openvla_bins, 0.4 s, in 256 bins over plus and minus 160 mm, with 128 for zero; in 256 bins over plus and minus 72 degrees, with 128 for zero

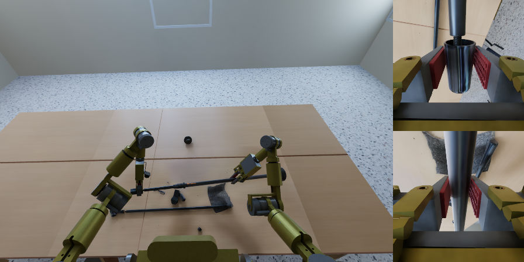R 222 296 1157, -53 68 52, 20 69 -70, 22. L -307 320 1026, -14 90 41, 23 43 -87, 34. Camera 1213, -3 -70 -71

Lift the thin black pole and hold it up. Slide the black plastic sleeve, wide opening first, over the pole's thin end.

104 129 121 128 128 128 0 127 133 129 126 125 134 0
